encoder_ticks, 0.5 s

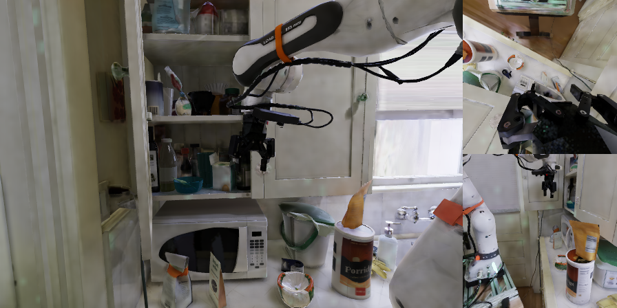R joints 1 -22 0 -120 6 100 0, 450 27 477, 2 9 -100, 1 100 9, 88. Camera -80 413 598, 85 -51 -10, -52 -86 -1
2057,1794,2043,682,2114,3191,2046,88

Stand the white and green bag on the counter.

2054,1875,2138,880,2014,3294,2217,88
